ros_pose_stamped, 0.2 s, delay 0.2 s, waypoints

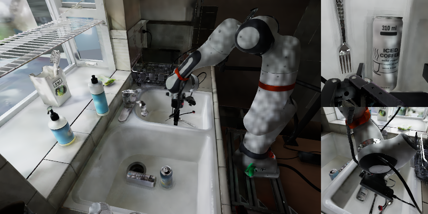R 405 -134 -100, -5 41 -91, -11 91 41, 88. Camera 308 615 666, 19 -74 -64, -97 -25 0
pose: {position: {x: 0.4054, y: -0.1335, z: -0.0998}, orientation: {x: 0.058, y: -0.976, z: -0.208, w: 0.013}}
gripper: {position: 0.0876}

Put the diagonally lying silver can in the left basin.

pose: {position: {x: 0.4071, y: -0.1324, z: -0.1001}, orientation: {x: 0.058, y: -0.977, z: -0.207, w: 0.012}}
